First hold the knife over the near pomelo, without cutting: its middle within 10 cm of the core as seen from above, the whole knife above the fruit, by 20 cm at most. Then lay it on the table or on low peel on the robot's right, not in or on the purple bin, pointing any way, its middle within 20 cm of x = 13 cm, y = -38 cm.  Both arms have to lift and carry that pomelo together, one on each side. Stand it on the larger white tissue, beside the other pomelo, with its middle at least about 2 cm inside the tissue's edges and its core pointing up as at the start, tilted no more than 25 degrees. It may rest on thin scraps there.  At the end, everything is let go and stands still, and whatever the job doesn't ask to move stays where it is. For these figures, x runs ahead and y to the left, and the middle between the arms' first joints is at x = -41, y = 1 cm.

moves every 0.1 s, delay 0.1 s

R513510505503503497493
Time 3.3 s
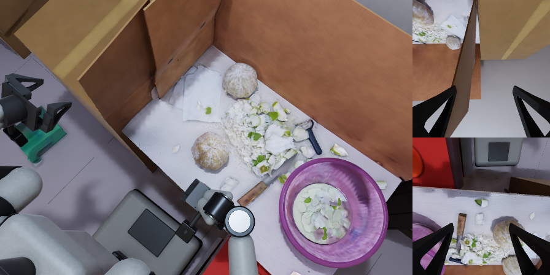C574 R499741268499600500422499562089e512678184 L410681329547563562421498562089e327699285

R527518510505505494493 L499498500
R541528512507509492483 L499498500
R544532515508510491488e498523500
R545534515509510491482
R542535515509509491489
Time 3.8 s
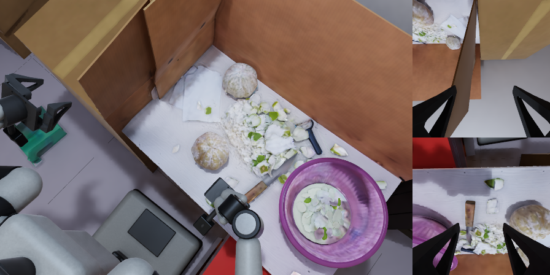C574 R517752274513599511430501571067e511686184 L410681329547563562421498562089e327699285

R538535513507507494491
R534534513504505496500
R528529512503503497500
R522524512504502498500
R511513507
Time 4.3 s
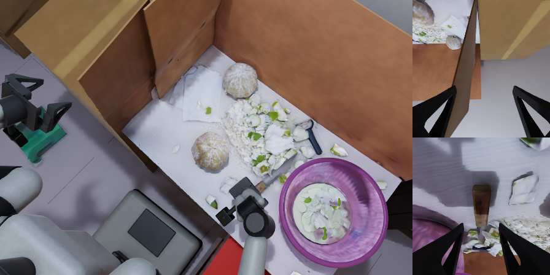C574 R535769280524595519438500578056e508702188 L410681329547563562421498562089e327699285

R503504502
R499498502
R500498501
R500498501
R500497501
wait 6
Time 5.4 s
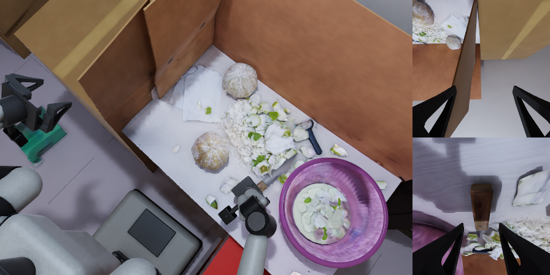C574 R536772280524595520438499579056e507705189 L410681329547563562421498562089e327699285

hold
R501505501
R502510503
R503515504
R503515504
R502513504
R501512502
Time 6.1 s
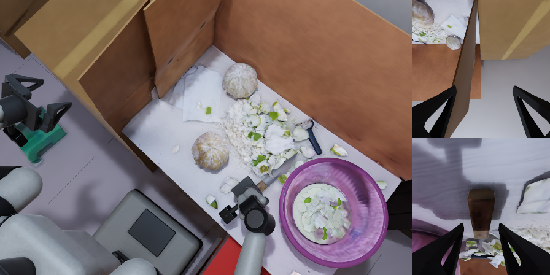C574 R537778281524595519438500578056e506708191 L410681329547563562421498562089e327699285

R501510501500500500493
R501508500500500500493
R500505500500500500460
R501502500500500500460
R501501500500500500465
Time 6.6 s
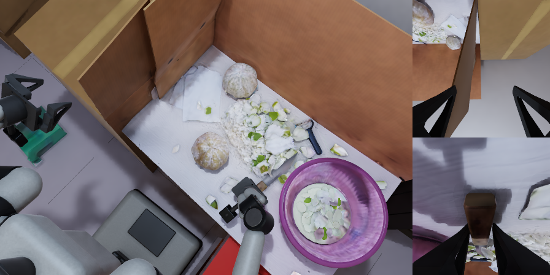C574 R537780282525595519437500578033e505710193 L410681329547563562421498562089e327699285

R501501500500500500470
R501501500500500500470
R501502500500500501470
hold
hold
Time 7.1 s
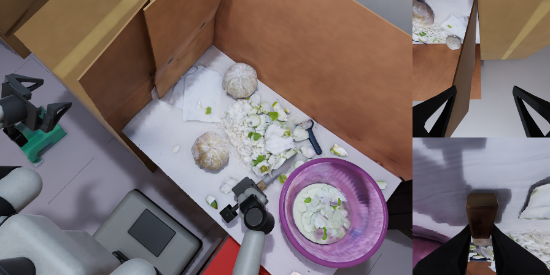C574 R538780282524595520437500578031e505710193 L410681329547563562421498562089e327699285

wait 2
R501498496
R501497492
R502493486
R501491484
R499484488
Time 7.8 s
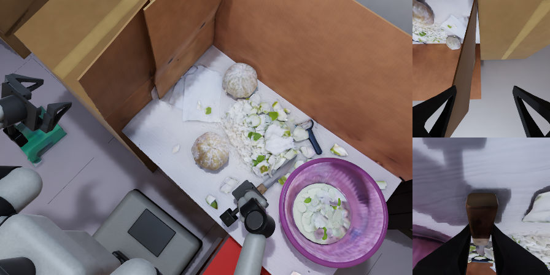C574 R537780278524595519436501577031e505708190 L410681329547563562421498562089e327699285

R497477493
R496469503
R498464509
R496452518
R494444522
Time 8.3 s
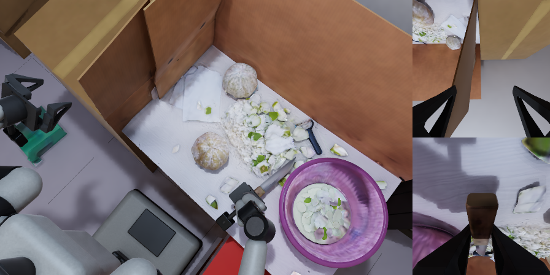C574 R534769277522596518437500578031e508701187 L410681329547563562421498562089e327699285

R487446525
R479452526
R466465529
R459473532
R452484532
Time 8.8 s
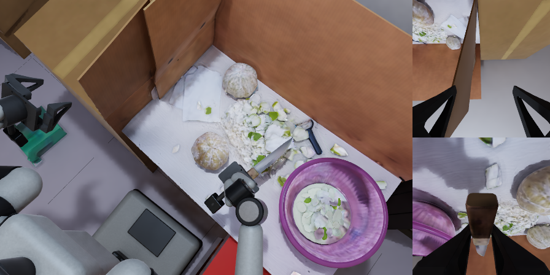C574 R524749288524595517437502578031e511695193 L410681329547563562421498562089e327699285

R451489531e501505525
R452490531e501502528
R456487531
R465485529503501498490
R467490523e499498525
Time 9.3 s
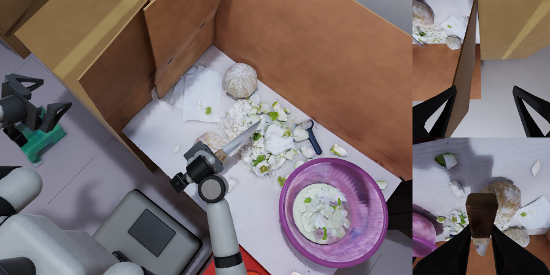C574 R500747302523596518437501578031e510700205 L410681329547563562421498562089e327699285

R483493513e502490513
R500492507
R508492504502502499490
R504496502
R503496502
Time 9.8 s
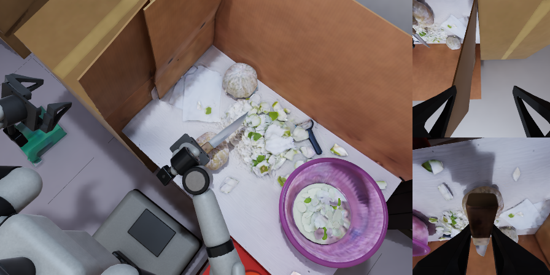C574 R492746306523596518436500577031e510700210 L410681329547563562421498562089e327699285

R503496502
R502497502
R502498501
R501498500
hold
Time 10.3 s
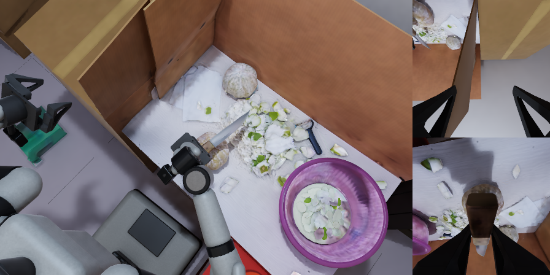C574 R493745306523595519437500577031e510700210 L410681329547563562421498562089e327699285

hold
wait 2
R510501490
R520501479
R531504465e509461464
R533507458e507452460
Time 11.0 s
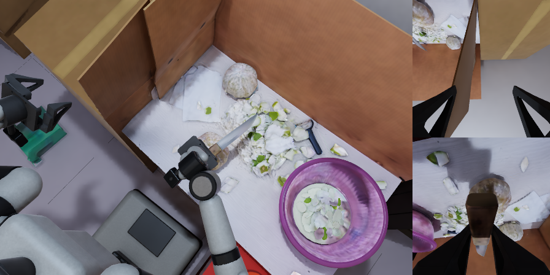C574 R500743302524595521438498578031e512695204 L410681329547563562421498562089e327699285

R537508453497500499490 L502508498496501500500
R539503457 L504516496492503500500
R535511457 L506527493486504500500e496499494
R533519455 L508533490483505500500e495499493
R526533460 L509537490481505501500
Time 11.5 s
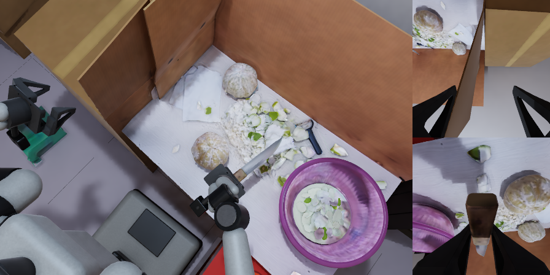C574 R518746283524595522438498578031e512675187 L412688327549570552424505565089e327700283

R526541467 L509537490481504500500
R516551475 L509537490481503499494
R509555480 L509537490481503499494
R503549487 L509539489481503500494
R498541492 L510539488481503500500
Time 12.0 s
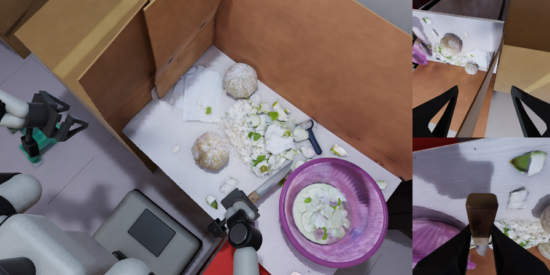C574 R529766271526595520438501578031e511677183 L415706322552582524429526565083e325701282

R497531497e499518505 L511540488481502499500
R498526499e499515505 L511540488481502499500e503510504
R498518501 L511540488481501499495e503512504
R498513503 L511536490483499498495
R498510500500500501514 L513535492483497496493
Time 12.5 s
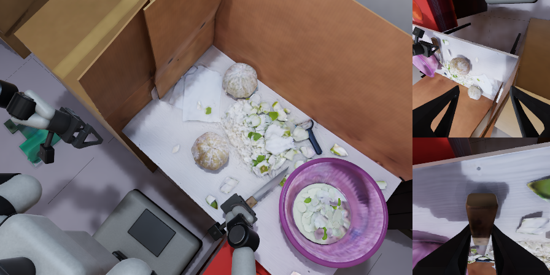C574 R529779269525595519437500578031e510685184 L420727316553585493431548555078e326704283

R498505500500500501510 L513539491482497496500
R498503499500500500520 L514539492483495496494
R498503499500499500512 L514538494484493496500e505514501
R497491498499500501507 L516536496485491495493e507520496
R494478497 L519531501487489492495
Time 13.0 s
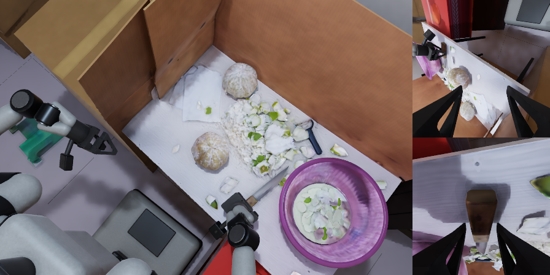C574 R529779270525595520437500578049e510685184 L426747309559576472432565533068e327709284

R492467503502506506500 L521526505490486491493
R493462510504513510500 L521524505491485492495
R496473512505517512500 L523520506493484492493
R498483513505517512500 L524517508494483492500e514530475
R498492511505517513500 L525512510496483491494e517533471
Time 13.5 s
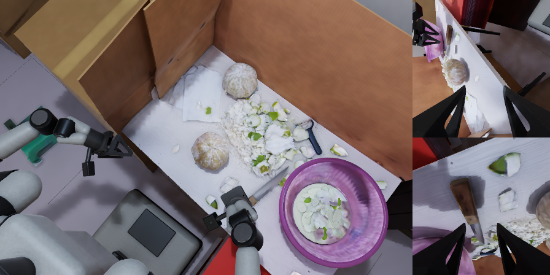C574 R525765274513596523453486587049e511677184 L437761310574562476437577505057e331719277

R499495511505517514500 L526510511497482491500
R497494514506517514500 L527507513498481492494
R497493517507517514500 L529505512498482492500
R497494517506517514500 L530502511499482492494
R498496517506517514500 L531501513500482492500
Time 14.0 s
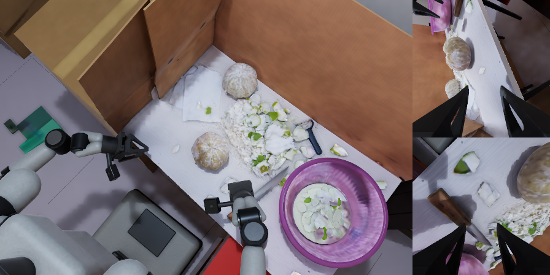C574 R524762280498595530487470594049e511678185 L449767315585552498448584484048e340732264

R497498517506517514500 L532497514501482493495
R497500516506518514500 L533497515501481494500e535521475
R497504519506518514496 L534495517501481494495e538519477
R497508523506517514500 L535495517501481494500
R495515524506517515492 L534496519502482495495
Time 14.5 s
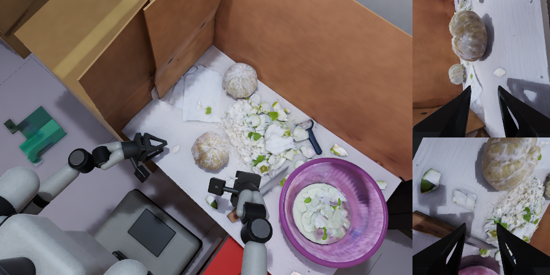C574 R524760290488589543524460589047e512682187 L465768320586544525463588471041e355742253

R494519524506517516495 L532498517502482496500
R495517520505514513494 L527496515502485497500
R496514516505512511500 L522496512501489498500
R496508509503506506500 L511497508501494499500
R498505502500502503500 L505497503
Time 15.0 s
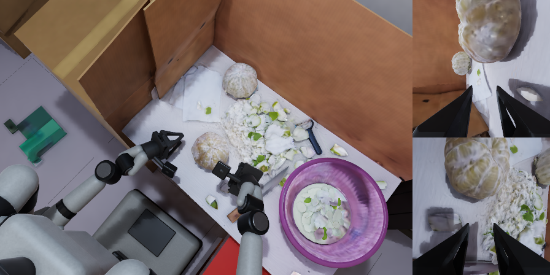C574 R523766300483582555552460576038e511694191 L478767326579540546474590466037e370746248

R498503499 L501499502
R499503499
R498502499
R498502499
hold
hold
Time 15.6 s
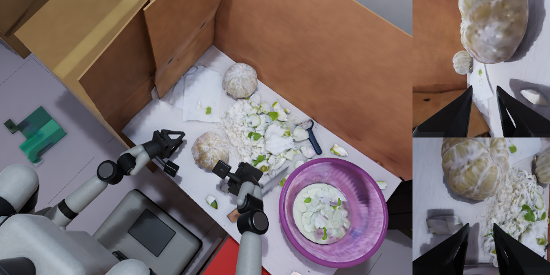C574 R523767300482581555553461575038e510695192 L479767327579540547475590466037e372746248

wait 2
R496509507 L509506503
R492516514 L519512507
R488517518 L523512507
R485516516 L522507506
R486511514 L519503501
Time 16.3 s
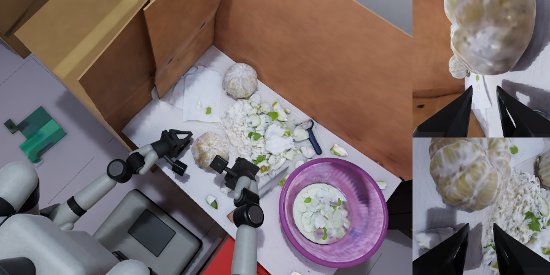C574 R521772306482581556554461574038e509700195 L486772329579540547474590466037e377747251

R487506511 L516502496
R484499511503498502500 L514499492499503498500
R481493511505496505500 L514498490498507497500
R477491513506495507500 L517498486497510496500
R471488516507494509500 L519498481497511496500
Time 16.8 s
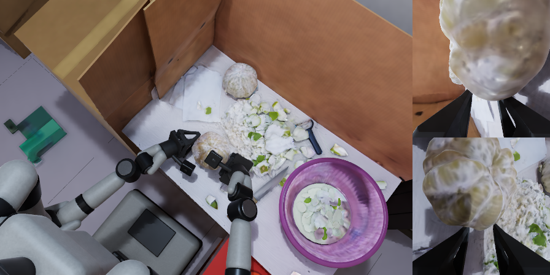C574 R517774309480580556555461574038e508704198 L492772329580539545475591466037e382747254

R468486517507494509500 L518497478497511496500
R465485517508493509500 L518495476497511496500
R465479517507493507500 L517488475497510497500
R466473517507493506500 L516482475497509497500
R465463517506493506500 L515473475497508497500
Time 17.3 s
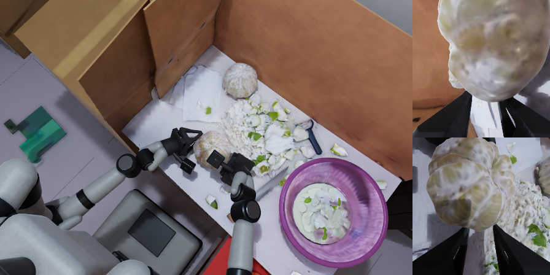C574 R517773310476578558557463574038e508705198 L493772329582539541474590465037e382747257

R466458516507493506500 L516464475498508495500
R468456517507493505500 L517462475498508495500
R468459517507494504500 L518464474498508495500
R468466516506494504500 L517471474498508495500
R467470516507493505500 L517476473498508495500
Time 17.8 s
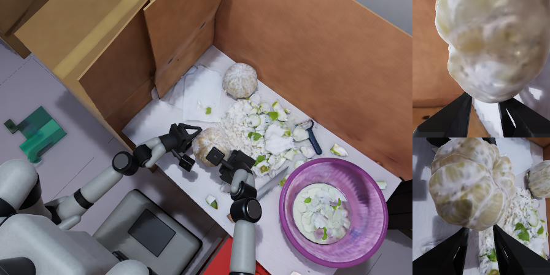C574 R516763310476578558557464573038e510700196 L493763330582540541473590465037e382747256

R467476516507493505500 L517482473498508495500
R467480515507493505500 L517486473498508495500
R467482515506493505500 L517487473498508495500
R467482516506493505500 L517487473498508495500
R467481516507493505500 L517487474498508495500
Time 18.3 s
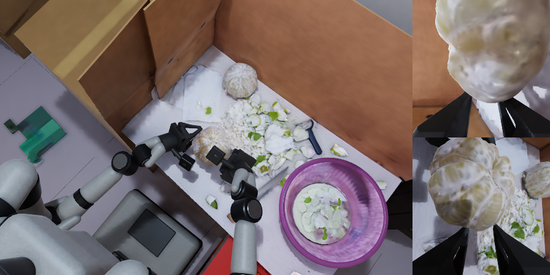C574 R516761310476578558558464573038e510698196 L493761330582540541474590465037e382747256

R467481516507493505500 L517487474498508495500
R466481516507492505500 L517487474498508495500
R466481516507493505500 L517486474498508495500
R468481522507492505500 L515486481498507496500
R468482526506492504500 L514486487499506496500
R468480540507491504500 L513484500499505495500
R466479550507490504500 L513484510499504495500
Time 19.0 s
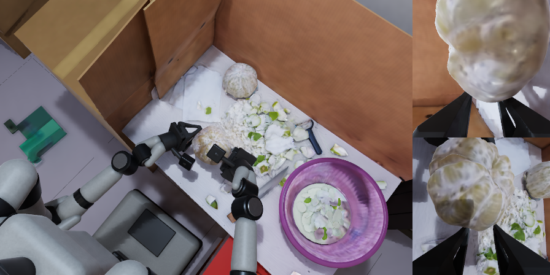C574 R516761312475579556557465574038e510700199 L492761331581541542474590465037e382747257

R465479556507489504500 L514483517499504495500
R464479557507488504500 L515482518499504495500
R464478558508488504500 L515482520499504495500
R463477558507488504500 L515482520499504496500
R463477559507488504500 L516481520500504496500
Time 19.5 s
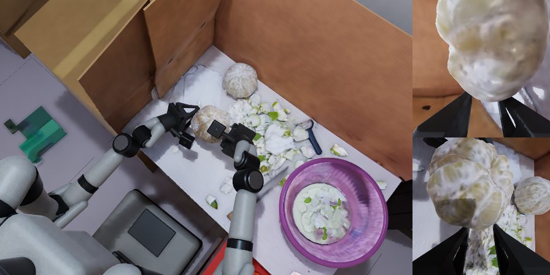C574 R516760331470578555553465577038e507706216 L491760349579541547476589462037e387746265

R463475560507488503500 L517479521500504495500
R463480556508489503500 L518484517500504495500
R463484552508489503500 L519489514501504494500
R465495538507490503500 L521498501501506494500
R465503528506491503500 L521504491500507494500
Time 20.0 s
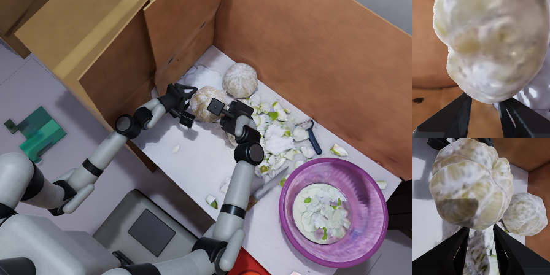C574 R514761348466577554549466580038e501706236 L489762365576542551477589461037e392744274

R466503521506492503500 L522504484500507494500
R467500520507493503500 L522500484501507494500
R468495521508493503500 L522494485501507494500
R468495521507494502500 L523493485501507495500
R469495521507494502500 L523494484501507495500
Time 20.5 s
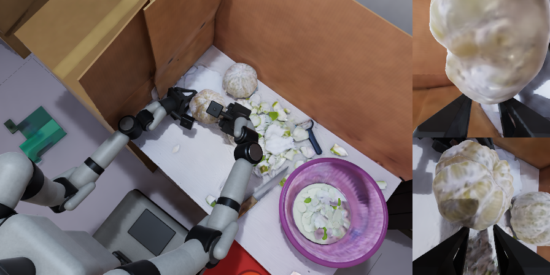C574 R513770349464577553547466581038e498707242 L488772366575542551478589460037e393743276

R469496520507494502500 L523497483501507495500
R469494518506494503500 L522496481500508495500
R467491517505493503500 L521495480498508496500
R467489517505493503500 L520496479498507497500
R466488517505493502500 L520496479498507497500
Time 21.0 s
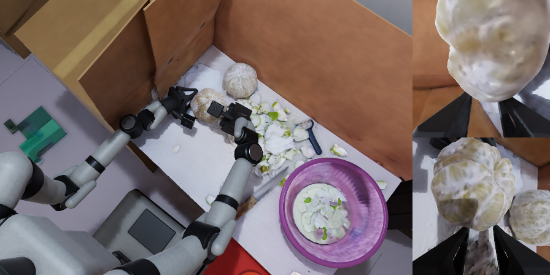C574 R514772350466576555548464580038e496707244 L489772368577538552480591463037e393743278

R466488517505493502500 L520496480498507497500
R466488517505493503500 L520496479498507497500
R466488517505493503500 L520496479498507497500
R466488517505493503500 L520496479498507497500
R471490515504494501500 L516497481498505498500
R475492514503494499500 L513497483498503498500
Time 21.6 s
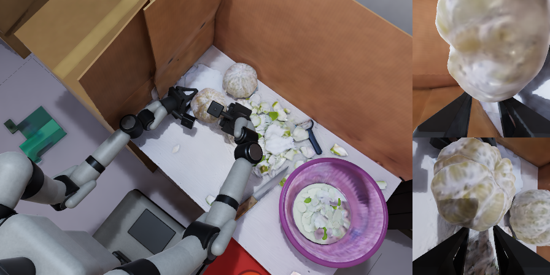C574 R514772350466577554548464580038e496707244 L489772368577538552480591463037e393743277

R484496511502496496500 L507496488499500499500
R492499507500498494500 L502498491500497501500
R498500504499499493500 L498499495500496502500
R505501501499500492500 L495501498500495502500
R509500498499499495500 L493500499
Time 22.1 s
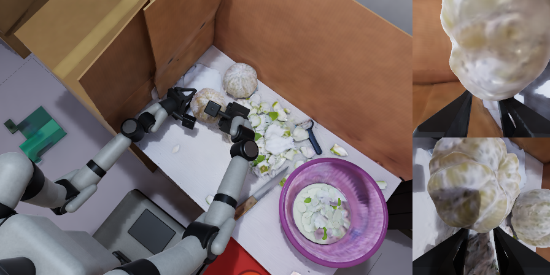C574 R514774351472580552545463581038e497707244 L488771368572539557480591463037e393744274

R511498495 L493499500
R511486492 L485496490
R510471491 L479492478
R511462484501500498511 L474491468
R511463477500500498511 L474493461498501502500
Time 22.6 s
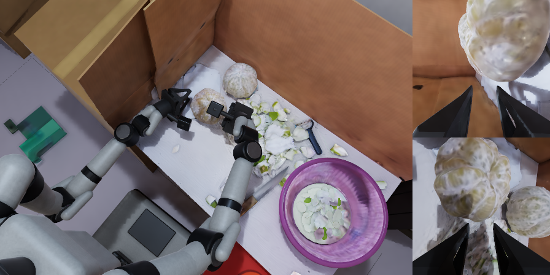C574 R517767348473581552544462582040e500706239 L483765363571537559482592464037e389746268

R511467470499500498521 L476488461498501502505
R511470467499501498516 L479486463498500502505
R506472465499500499525 L485486464499500502531
R505475462499500499518 L487488466499501502529
R504483463499500499521 L489491471498501502536
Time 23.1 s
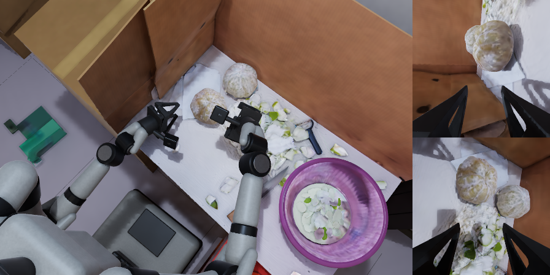C574 R520747336474580553543460581072e509700221 L474756346572537559482592464060e378747253

R504486468499501499513 L490492475498500502522
R503493481499501499508 L494497484499500501512
R504496493 L496502493
R503499500 L497504498
L498504499
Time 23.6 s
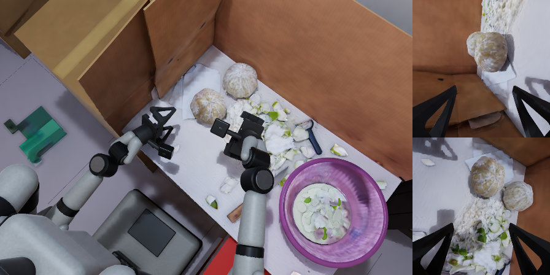C574 R520743325474582552543462582089e512695211 L472752338572538558482591463088e375747246

L497503499
L498502499
L499502498
hold
hold
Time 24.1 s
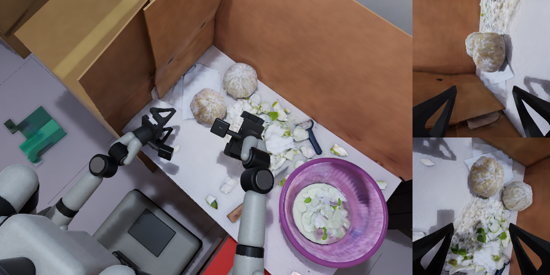C574 R520743326475582552543461582089e512695211 L472753338572539558481591463088e374747246

hold
hold
hold
hold
hold
